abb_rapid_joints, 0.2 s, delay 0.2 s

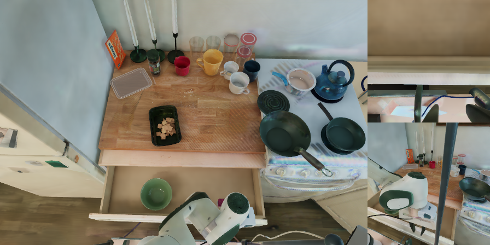R joints -66 -28 15 -170 -2 138 -7, 153 -249 13, -17 0 -99, 0 -100 0, 39. Camera 107 -83 1108, 45 0 -89, -1 -100 -1
MoveAbsJ [-66.1,-28.1,14.7,-169.7,-2.1,137.6,-6.7], vmax, fine, tool0;
g_MoveTo 38.8;

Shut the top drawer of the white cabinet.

MoveAbsJ [-66.2,-27.4,14.3,-169.7,-3.0,137.6,-6.1], vmax, fine, tool0;
g_MoveTo 39.4;
